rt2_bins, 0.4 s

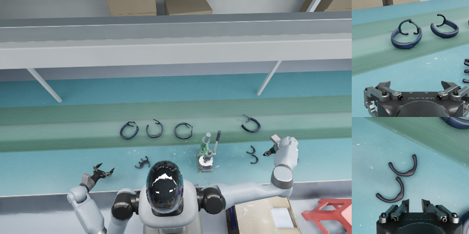R 346 -766 88, 14 1 -99, 45 -89 5, 25. L 302 461 111, 75 -29 -59, -37 -93 -2, 103. Camera -99 -34 1360, 55 -2 -84, -4 -100 0

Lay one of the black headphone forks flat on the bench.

0 123 119 119 134 122 104 191 128 128 128 128 128 128 0
